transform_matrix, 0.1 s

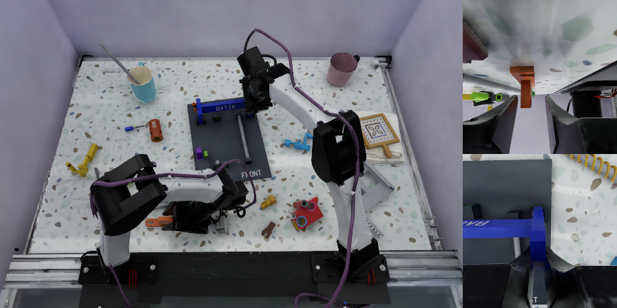R 464 -62 84, 48 8 -87, 15 -99 -1, 12. L 124 181 33, -3 52 -85, -100 -3 1, 37. Camera -168 10 949, 48 0 -88, -1 -100 0
right matrix: 0.862 0.152 0.483 0.464 0.128 -0.988 0.083 -0.062 0.490 -0.010 -0.872 0.084; gripper: 0.012
left matrix: 0.022 -0.999 -0.025 0.124 -0.854 -0.032 0.519 0.181 -0.519 0.010 -0.855 0.033; gripper: 0.037

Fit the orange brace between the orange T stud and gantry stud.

right matrix: 0.862 0.153 0.484 0.463 0.129 -0.988 0.083 -0.062 0.491 -0.009 -0.871 0.084; gripper: 0.000
left matrix: 0.006 -1.000 -0.001 0.129 -0.871 -0.006 0.492 0.177 -0.492 -0.003 -0.871 0.029
